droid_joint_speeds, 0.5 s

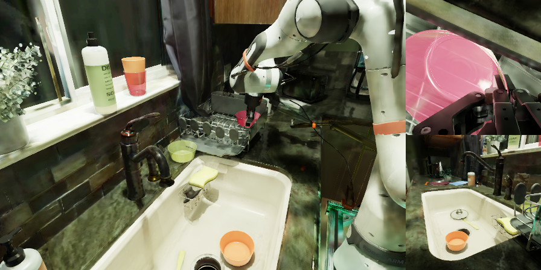R joints -6 22 -38 -119 22 150 -78, 469 -445 85, 15 -20 -97, -33 91 -24, 4. Camera 180 533 521, 42 -79 -45, -88 -47 0

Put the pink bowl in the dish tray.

[0.01, 0.01, -0.01, 0.00, 0.01, 0.00, 0.00, 1.00]
